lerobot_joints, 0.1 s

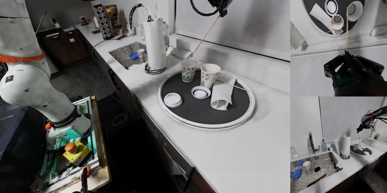R joints 5 19 -15 -87 6 136 -4, 775 -108 352, 49 -8 -87, 13 99 -1, 4. Camera 266 -511 477, 20 71 -68, 90 -41 -15
{"j1.pos": 4.6, "j2.pos": 18.5, "j3.pos": -14.6, "j4.pos": -87.0, "j5.pos": 5.8, "j6.pos": 135.7, "j7.pos": -3.9, "grip.pos": 5}

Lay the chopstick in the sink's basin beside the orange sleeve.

{"j1.pos": 7.0, "j2.pos": 13.6, "j3.pos": -14.2, "j4.pos": -90.6, "j5.pos": 3.5, "j6.pos": 131.1, "j7.pos": -2.5, "grip.pos": 0}
